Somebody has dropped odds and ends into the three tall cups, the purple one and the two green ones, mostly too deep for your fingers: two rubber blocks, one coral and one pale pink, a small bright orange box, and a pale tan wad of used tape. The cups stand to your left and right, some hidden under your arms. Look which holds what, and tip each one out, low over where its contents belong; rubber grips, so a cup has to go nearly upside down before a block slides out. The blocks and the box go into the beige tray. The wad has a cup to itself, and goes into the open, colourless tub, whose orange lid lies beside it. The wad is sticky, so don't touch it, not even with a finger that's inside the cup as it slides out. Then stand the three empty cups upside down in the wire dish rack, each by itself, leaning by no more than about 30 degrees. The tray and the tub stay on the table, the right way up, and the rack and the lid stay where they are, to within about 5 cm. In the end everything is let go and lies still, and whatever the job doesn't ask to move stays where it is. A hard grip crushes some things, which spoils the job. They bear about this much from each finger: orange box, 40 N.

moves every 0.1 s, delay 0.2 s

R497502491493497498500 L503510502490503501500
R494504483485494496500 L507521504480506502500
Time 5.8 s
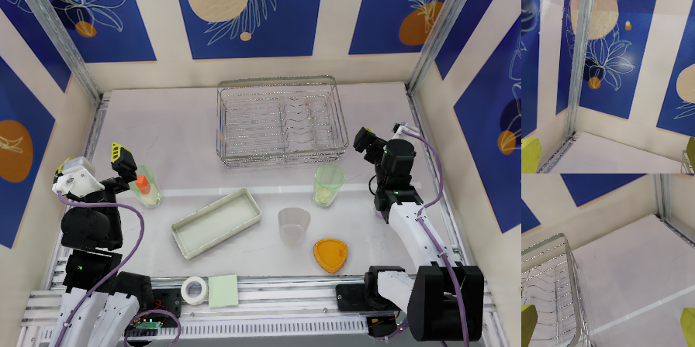C561 R579694388515531594592532475093 L411653351471482594595483526093

R491495473481492495500 L509522501473508502500
R489479469482490494500 L510520496471509501500
R489471464484489494500 L510520490469510500500
R489474459482488493500 L511522485468510500500
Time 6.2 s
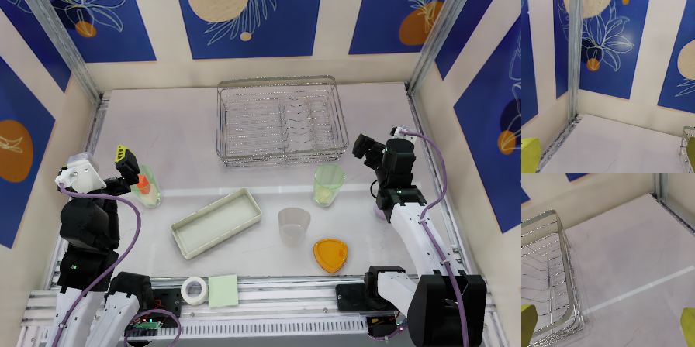C561 R578694382513544589593525474093 L412657351476500597597490524093

R489479453480487493500 L511523481466511500500
R488480450479487493500 L512523478465511500500
R488479445479487493500 L511522476465511499500
R488479442479486493500 L513521474465512500500
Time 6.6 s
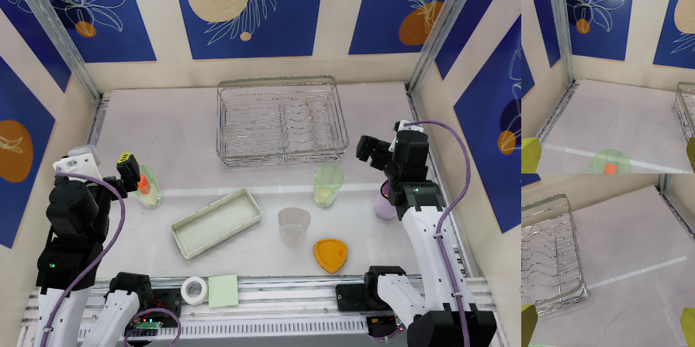C561 R576684372507555583597516481093 L414659348484529594598496518093

R488478439479486494500 L513519472466512500500
R488479438478485494500 L513517471467512499500
R488478440480486494500 L511513473470510499500
R489479443482486495500 L509510475473509499500
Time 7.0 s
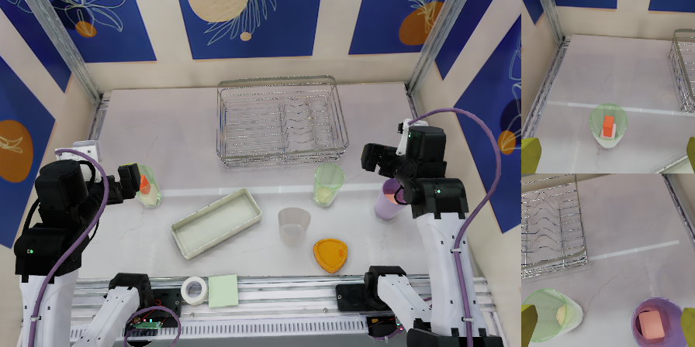C561 R574673358503567574599508488093 L417662343492557582600500509093

R491480455487488496500 L508505481479507499500
R493482466491491497500 L505500487485505499500
R495491478493494498500 L503499490491504499500
R495497485495495499500 L502499491495503499500
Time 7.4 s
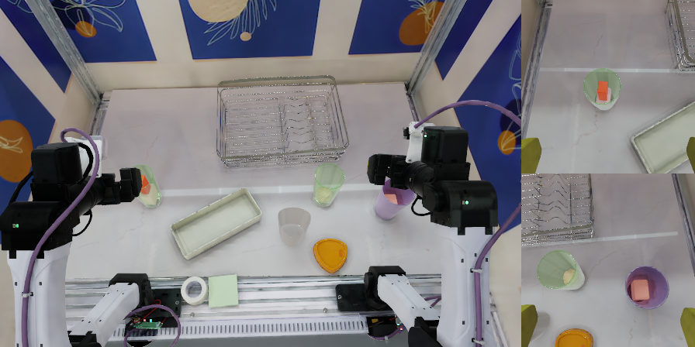C561 R572662345500573568600502497093 L419662340498575567600500503093

R496501490496496499500 L501499492497502499500
R496500493497496499500 L502497493
R496498495498497499500 L502496495
R497497496499497500500 L502496496
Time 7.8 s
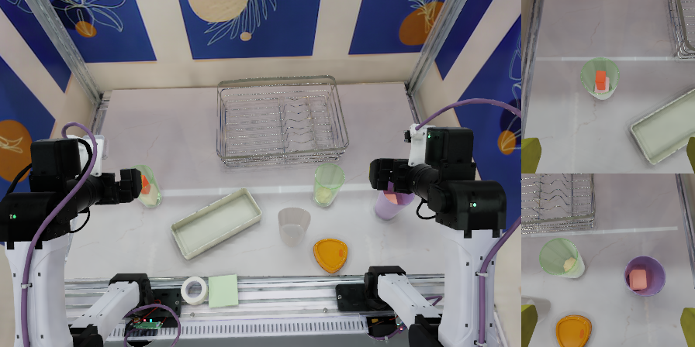C561 R572663343500576566600502499093 L419663339498577564600500503093

R498497496 L501497497
R499499497 L500499498
R499499498
hold
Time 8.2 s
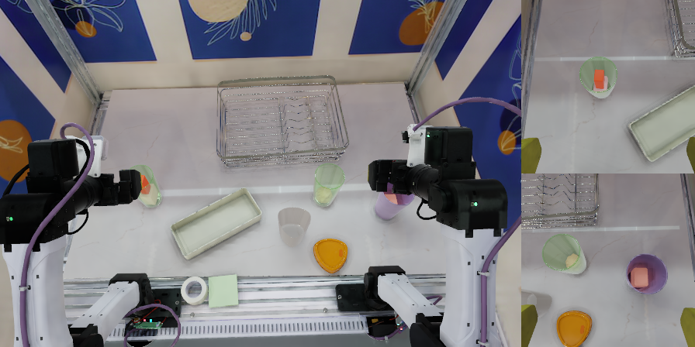C561 R571662342498576564600501502093 L419662338499577564600499502093

hold
hold
hold
hold
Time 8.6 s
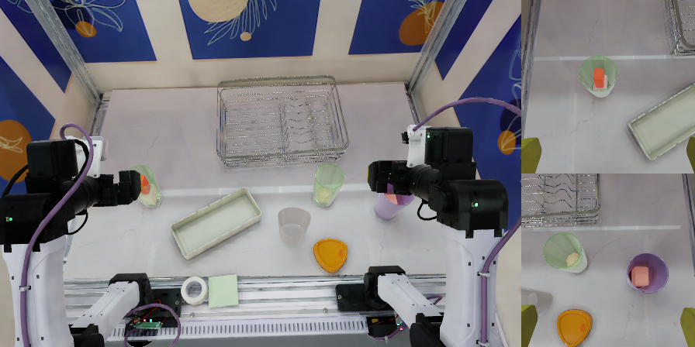C561 R571662341497576564600502502093 L419662338500577564600499501093

L498507514506499501500
L496514527511498501500
L494532535512497501500
L491540540513496501500
L490545540515496501500
L489546539515496501500
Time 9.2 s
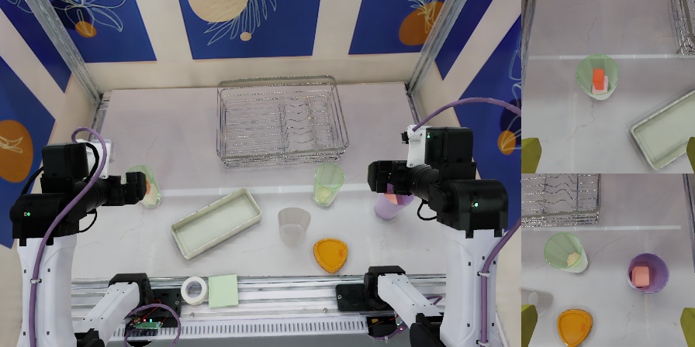C561 R571662341497576564600502502093 L418676343499577563600499503093

L491546535515496501500
L492543532514497501500
L494539523510497501500
L493535515507497501500
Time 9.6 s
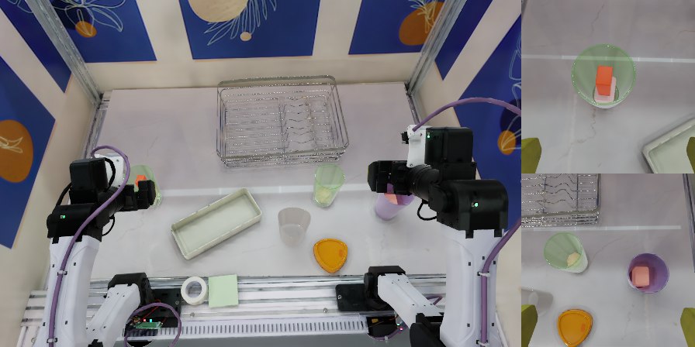C561 R571662341497576564600502502093 L416697349496576565600500506093

L495518512507497500500
L496504510508498500500
L497494510508498501500
L498493509507499501500
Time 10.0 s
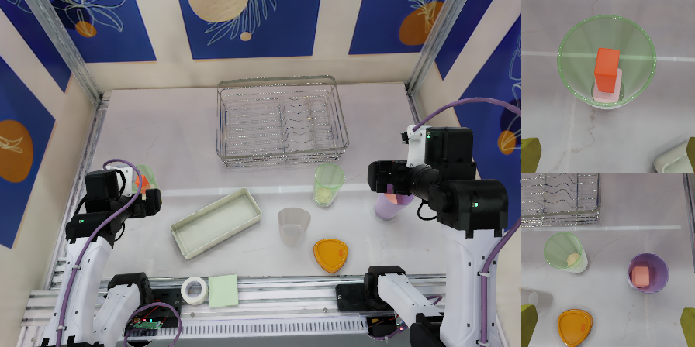C561 R571662341497576564600502502093 L415708351495576565600500508093

L498496506506499500500
L498497505505499500500
L499499504504499500500
L500499503
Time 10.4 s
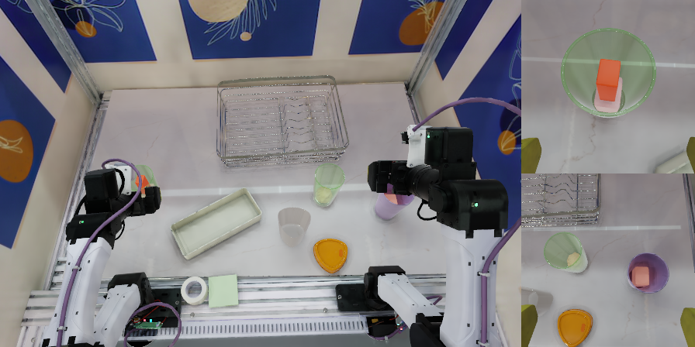C561 R571662341497576564600502502093 L414706352495573568600500508093

hold
hold
hold
hold
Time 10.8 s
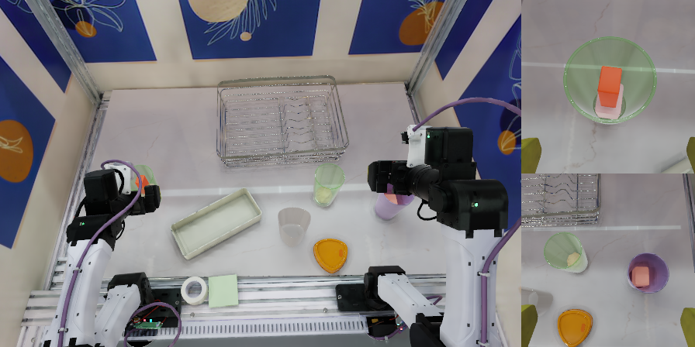C561 R571662341497576564600502502093 L414706353494572570600500508093

hold
hold
hold
R488499514506503510500 L499504509501500500500
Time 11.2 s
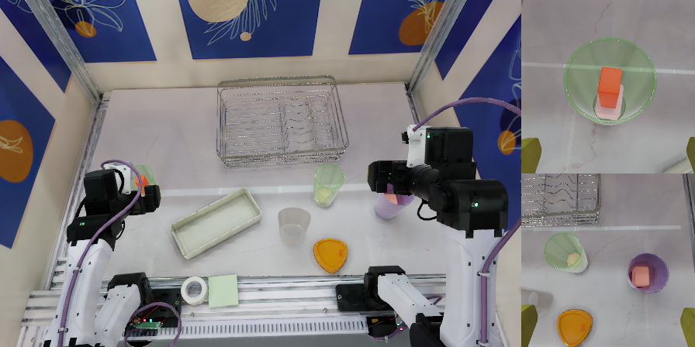C561 R571662341497576564600502502093 L414706353494572570600499509093

R477497527513507521500 L498507520503500501500
R463502535514507530500 L497514528503500501500
R454505536514506536500 L497519532503500501500
R450503536512506538500 L497521530
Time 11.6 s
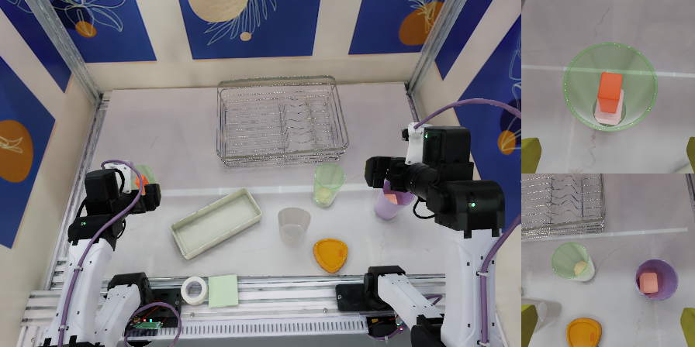C561 R567663346491572569599514498093 L414708357494570571600499509093

R449502535511506540500 L498519528503500500500
R449499533511505541500 L498513525503500500500
R449498531510505541500 L498512523
R450494529510504541500 L499511517501500500500
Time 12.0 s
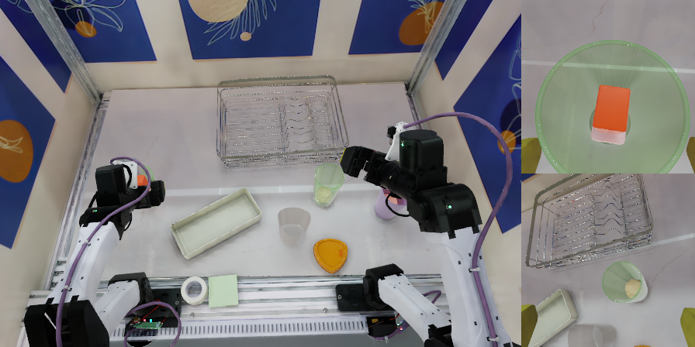C561 R553668354471560575588547496093 L413718364494572569600499509093

R451491528510504542500 L499511512
R454491527510504542500 L500508508
R456491525509504542500 L500507505499500500500
R458489522509504541500 L500503504500500500500
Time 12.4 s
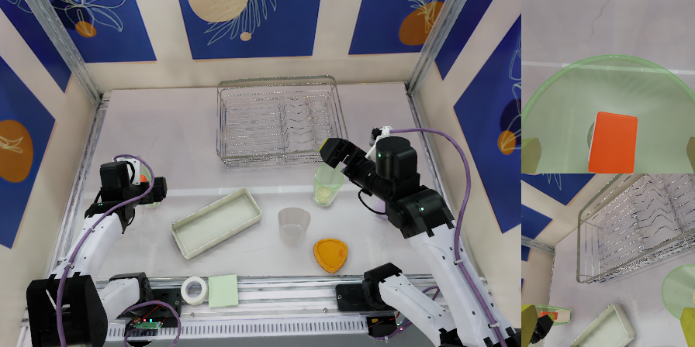C561 R537673361454541579562578496093 L413721367494572569600499509093

R461487520508504540500 L500500503
R465487518508504539500 L500498503501500500460
R471487516507505539500 L500499502500500500460
R476488512506505538500 L500499502500500500460
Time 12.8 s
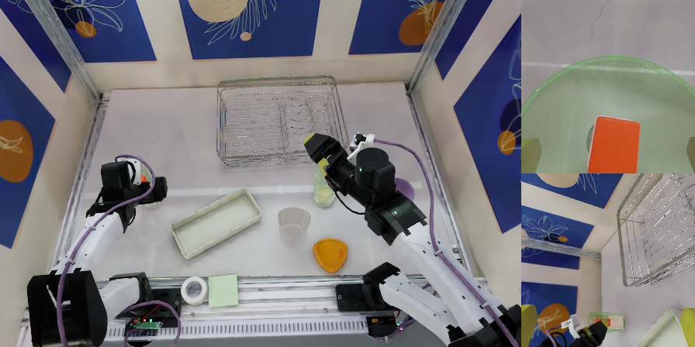C561 R526674365444523580536593498093 L413721368494572569600499509078

R479485509506504538500 L500499502500500501460
R482484506506504537500 L503487501499500498460
R485485504506504537500 L506475499497500496490
R488486501505503536500 L519459508501501490490
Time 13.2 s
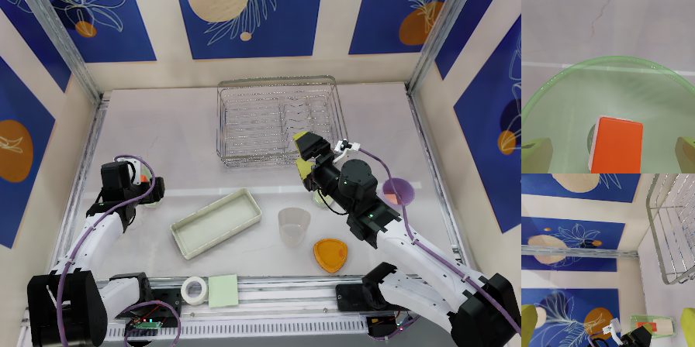C561 R517676367441505580505600498093 L413721368494572569600499510078

R491486499504503536500 L531445518508503484490
R493488497503502533500 L546442528514505477490
R494491495502501530500 L554444533515506473490
R495500495500501523500 L558446531514508471490
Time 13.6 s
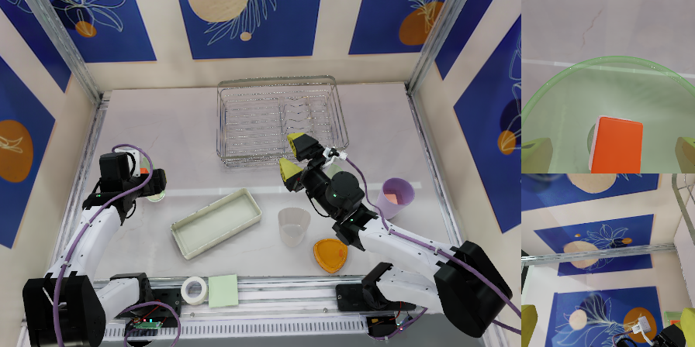C561 R511677368442488580477597498093 L419711371502570571599488509078

R496509495498501516500 L560444533514508470490
R499507495498501510500 L560441531514508469490
R503504496499502507500 L561437528513509468490
R504501497500502505500 L561435525512510468490
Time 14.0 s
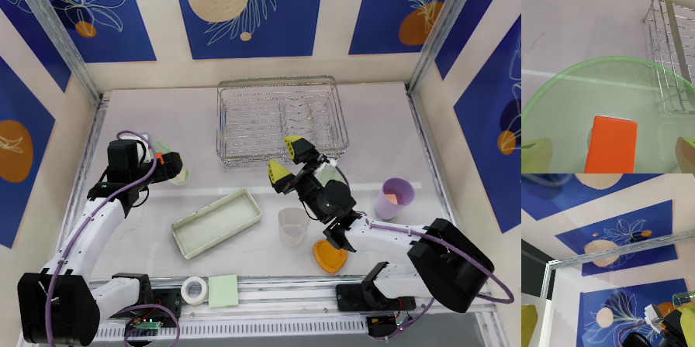C561 R508679367443481580462592495093 L435702377524562575593462501078

R504504497500502503500 L562434522511511468490
R503507497 L564435518509513468490
R503508497 L565437514508514468490
R501508498 L564439510506514469490
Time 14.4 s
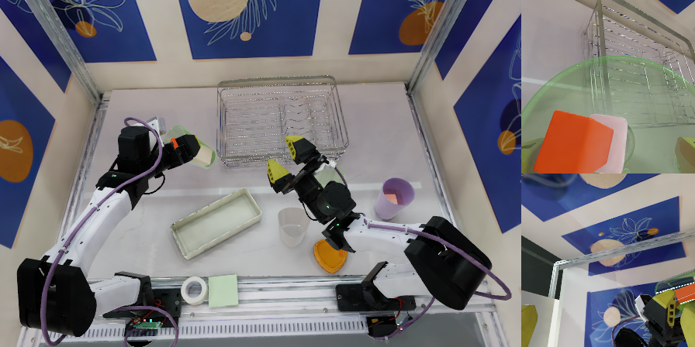C561 R509677367444477580459591497093 L452691382546549574578438493078

R501504499 L564439506505515469490
L562440503504515471490
L560441501504516472490
L551447500505514477490
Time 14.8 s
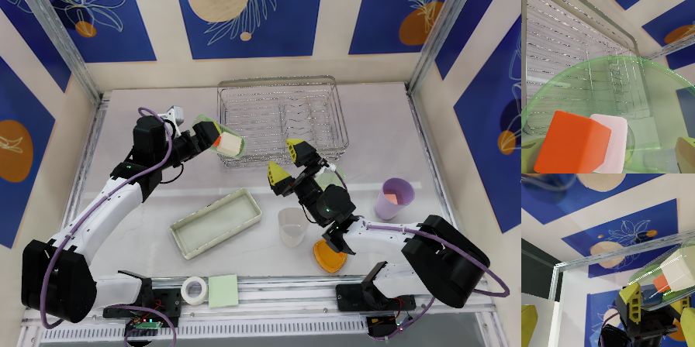C561 R509679366445478581458591496093 L470682383565537566558420487078

L544453500505512482490
L529460501506509487490
L518464502507506491490
L510468503508504493490
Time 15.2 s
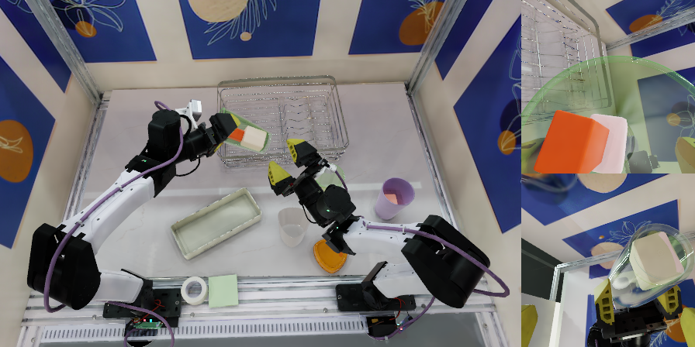C561 R509679366446478581458591497093 L483677383576528558543411486078

L508470504509503494490
L508470504509503495490
L508471503509504495490
L507475503508503496490
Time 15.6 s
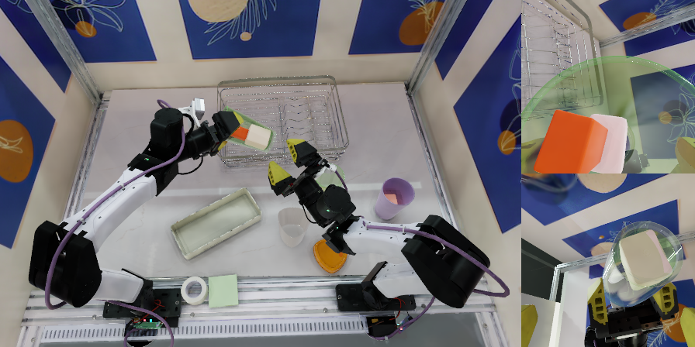C561 R509679366446478581458591497093 L483675383577526558541410485078

L505483501506502497490
L502493500503501499490
hold
L500502500
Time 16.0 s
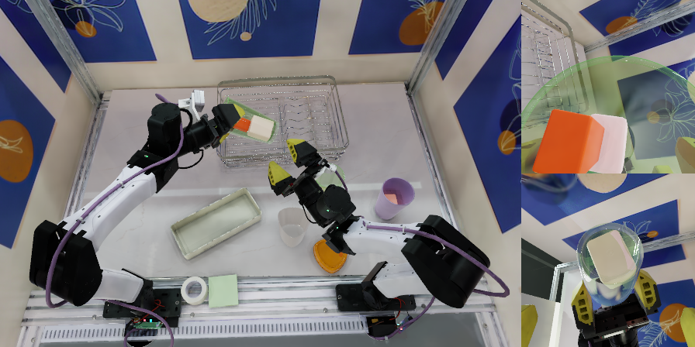C561 R509679366446478581458591497093 L485668384580518557537410477078

L500503501
L499502501
hold
hold
hold
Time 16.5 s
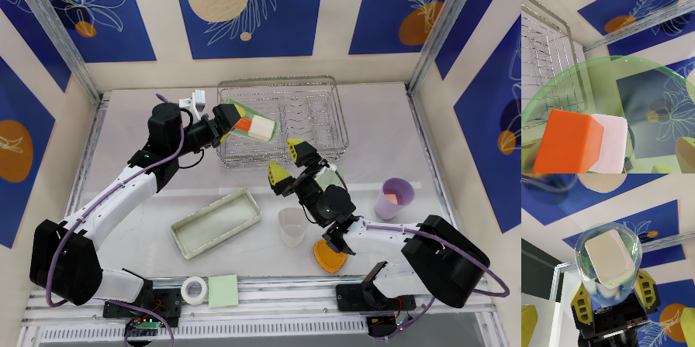C561 R509679366446478581458591496093 L485669384580518557537410478078

R495495508501499501500
R490489516501498502500
R486490527500499501500
R482487533500498501500
R483489533499499500500
R483495531498499498500
R483496527498498498487
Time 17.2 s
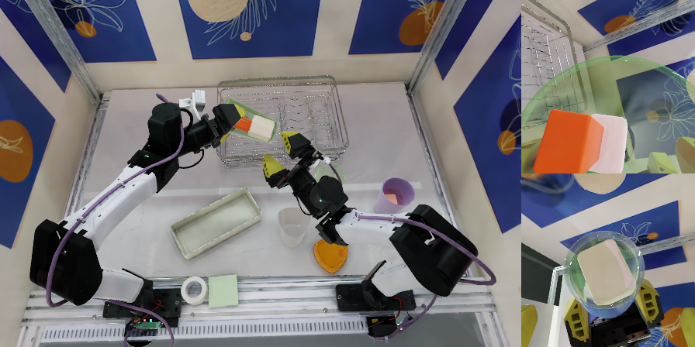C561 R505678374446479581458591496093 L485669384580518557537410478078

R485496525499499499487
R488495521499499499493
R490494517
R493494514
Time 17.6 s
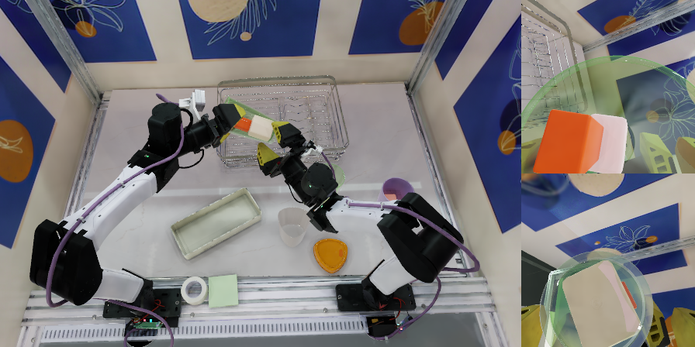C561 R501678380446481582459591494081 L485669384580518557537410477078

R495495512
R498496508501499501500
R500495504502499502500
R500494504502499502460
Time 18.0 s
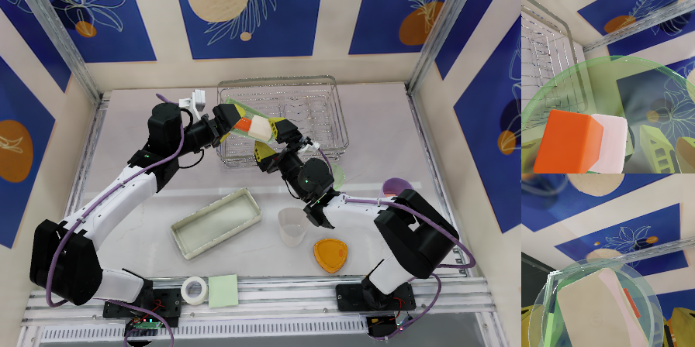C561 R500677382445481582459591494081 L485669384580519557537410477078

R500494504502499502460
R499496504502499501460
R499496503502499501460
R499496503502499501460
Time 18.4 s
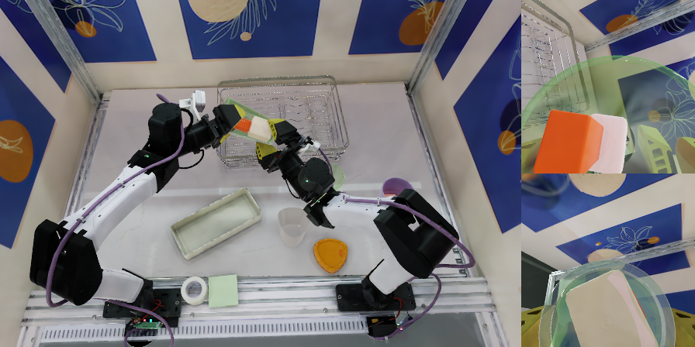C561 R500676382446480582459591495066 L485669384580519557538410478078

R499496503 L500498500500500499515
R499496503 L501498499500500499515
R499496502 L501498499500500499514
R500492501
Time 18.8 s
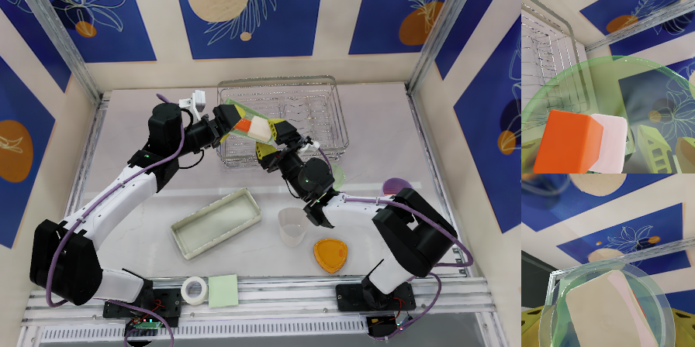C561 R500677382445480581459591495066 L485669384580519557538410477092

R500492501
R500492501
R500493501 L488506486497502501500
R500494500 L475512473494503503500
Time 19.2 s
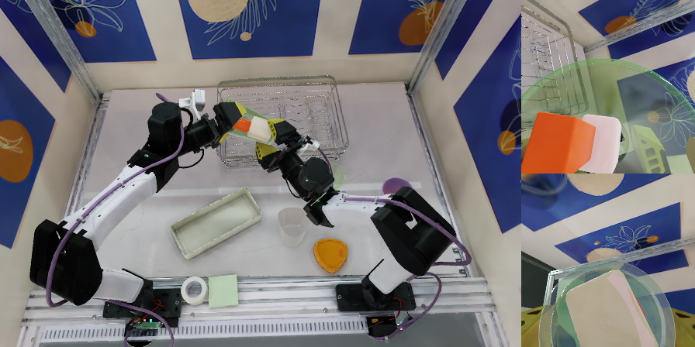C561 R500677382445479581459591495066 L485668384580518557537410477092

R500496500 L461516461493503505500
L452522457492502508500
L451524464492498516500
L452529471492495523500
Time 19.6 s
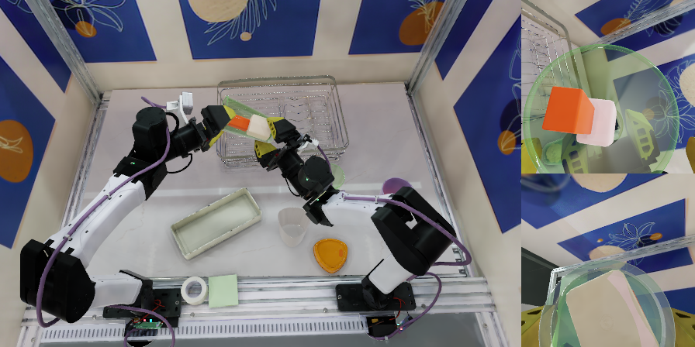C561 R499675382444478580458590496066 L475663376579516559537411475092

R491506497498493497490 L455537474490494529500
R480511493496484495490 L454536474490493532500
R474515486495475493490 L451535471490492535500
R470517479494469493490 L447535468489492537500
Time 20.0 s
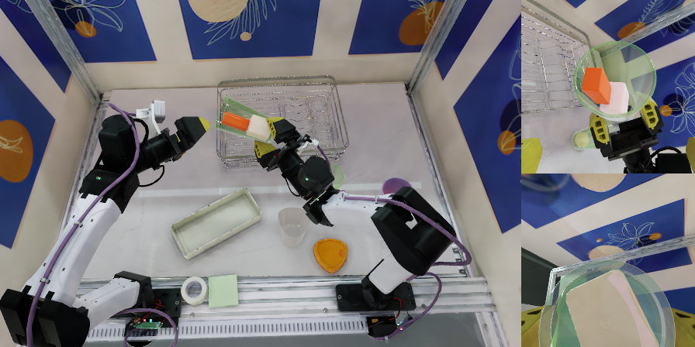C561 R498676382441480578460591493066 L462663369571529564555420476092

R472519472493467494490 L444534465488492539500
R474521468492466495490 L443533463487493539500
R477524467489466494490 L442532461486493539500
R480527468487467493490 L442530460486494539500
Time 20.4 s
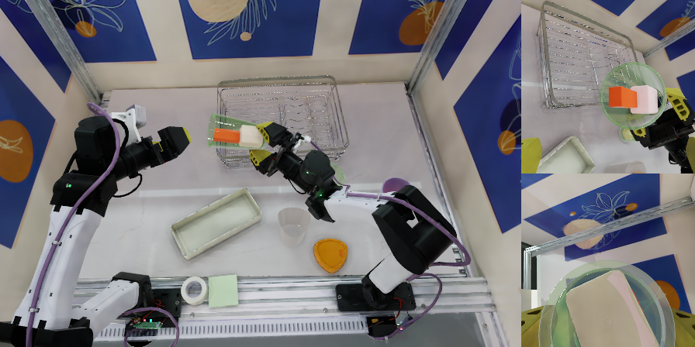C561 R492681377422488561470593480066 L447662362551548571579441483092

R482532470484469492490 L442526460485494538500
R483535472482471491490 L443522460485495537500
R486537471480472491490 L447519463484495534500
R489537470478473491490 L452517464484495531500
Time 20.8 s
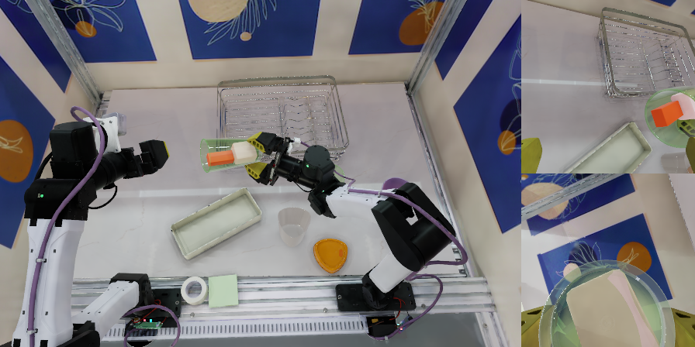C561 R488688371407500538485592464066 L431661354525562574595470493092

R493535469477474492490 L462515469485496524500
R496533468476474492490 L469513475487496518500
R497535470475477491490 L480516481488497511500
R497538472474480489490 L488519485488499507500
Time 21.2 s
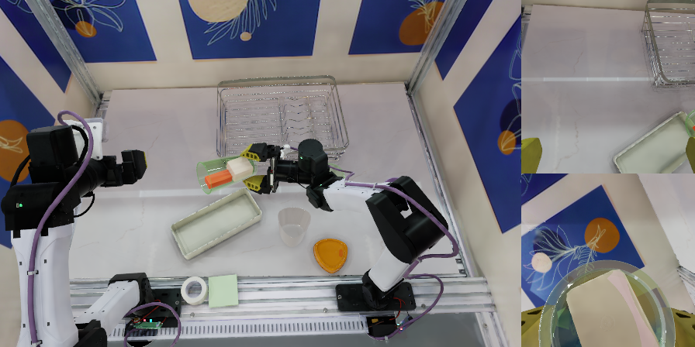C561 R485697365402512515503585447066 L420659348505568573600493499092

R493544477475484486490 L494521487488500504500
R491549481475488483490 L495519488489499503500
R490542484480490485490 L495519489489499502500
R490534484484491488490 L496518489489499502500
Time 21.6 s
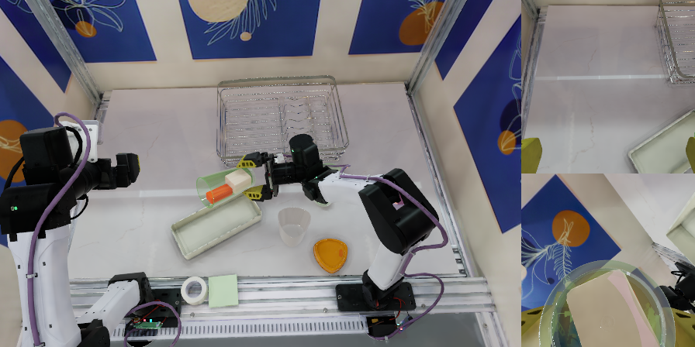C561 R483707363403524499518572433066 L418659347502569573600498500092

R493522482488492492490 L497517490490499501500
R496514484491494495490 L498513492493500501500
R499509485492495497490 L499508495496500500500
R499507486493495498490 L499505498
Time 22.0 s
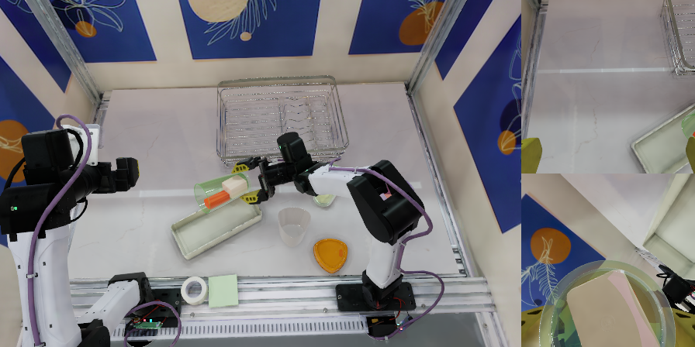C561 R480714363406532493527564428066 L417661345500573568600499501092

R499506486494495498490 L500504500
R499506486494495499490 L501503500
R499506487494496499490 L501502501
R499504490495497500490 L501502501
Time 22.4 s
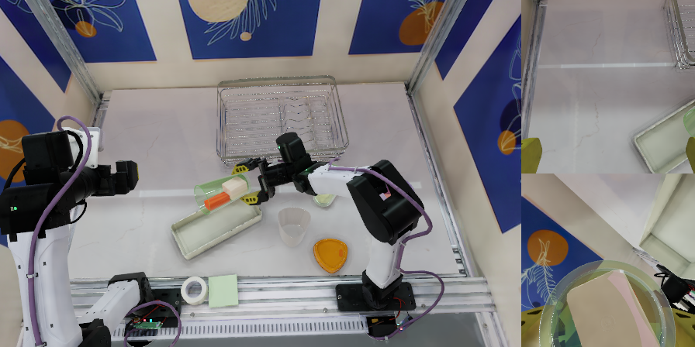C561 R480714362406533492528562427066 L417662344500574567600500501092

R500502493497498500490 L501502501
R501501496
R501501498
R501501499
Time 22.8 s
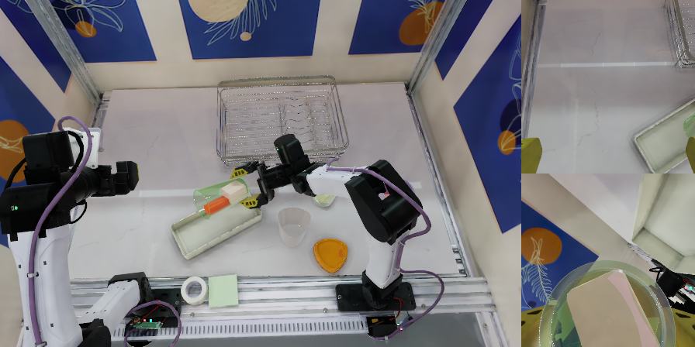C561 R480715360406533488531560426066 L417663344500575567600500501092

R501502499
R501502500
R501502500
R501502500
R501502500
R501502499
hold
R501502499
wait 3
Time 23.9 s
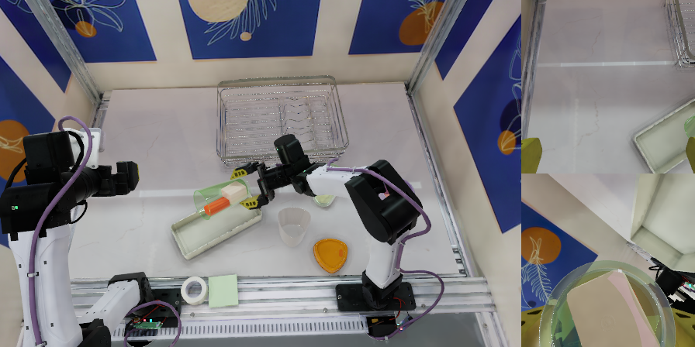C561 R480716360406533488531559426066 L417663344500575566600500501092

hold
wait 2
R502508502503502492490
R504518503505503484490
R505518503509503476490
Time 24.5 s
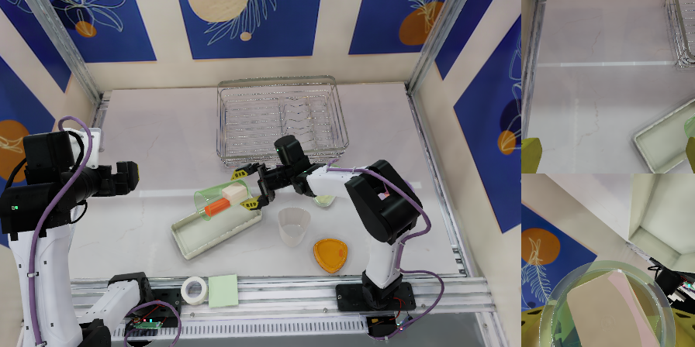C561 R480716359407534487531559426066 L417663344500575566600500501092

R505509505514502473490
R502494507519501474490
R501485505522500474490
R500477503522500477490
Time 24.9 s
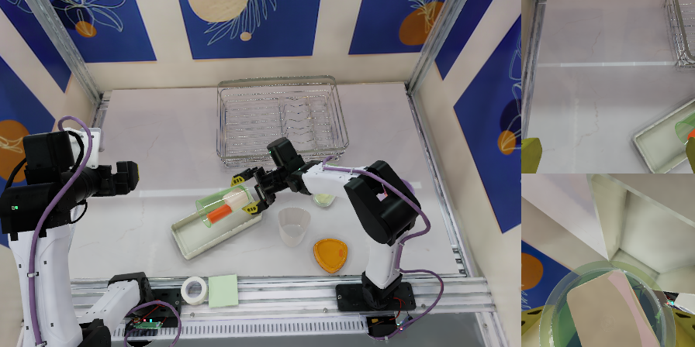C561 R480723358416554491544555429066 L417663344500575567600499501092

R500471503522500480490
R501470504522500483490
R501469505521501484490
R501470505519501487490
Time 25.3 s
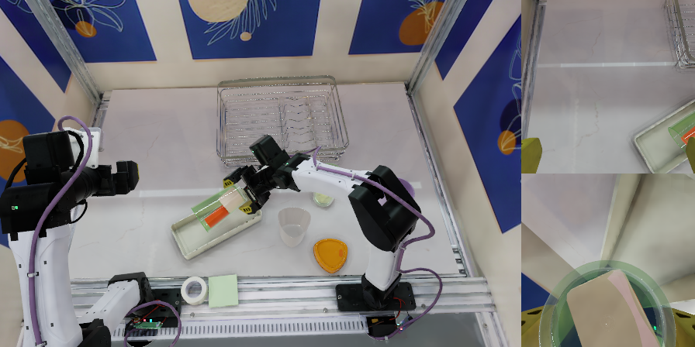C561 R477719356428570499556557440066 L417663344500574567600500501092

R501469505517501489490
R503472506515501490490
R504474507514501490490
R506476507514501490490
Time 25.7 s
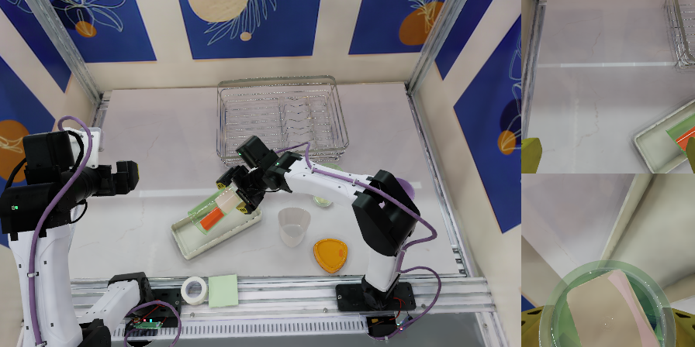C561 R475716355437577505564556447066 L417663344500574567600500501092

R508478508514501489490
R517476512515502486490
R524473517517503483490
R525479520519502479490
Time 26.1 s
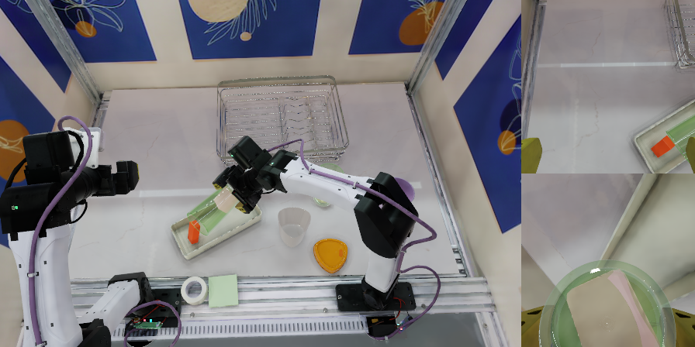C561 R474713354443582510569554451066 L417663344500574567600499501092

R525487519519501476490
R520488515521499474490
R516489512521498473490
R512489510522497472490
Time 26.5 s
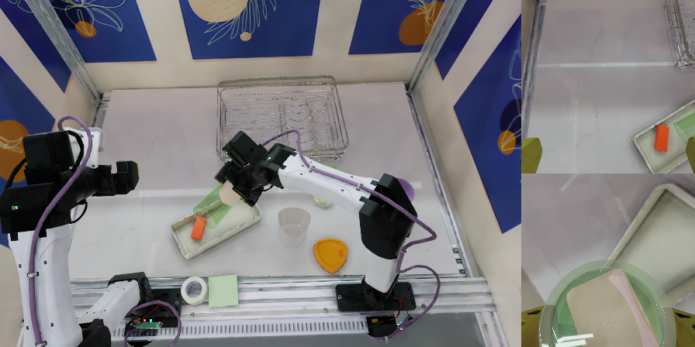C561 R477708357456587523576550459066 L417663344500574567600499501092

R510486509523496472490
R509483508524496472490
R508481507525495472490
R507478504526494472490
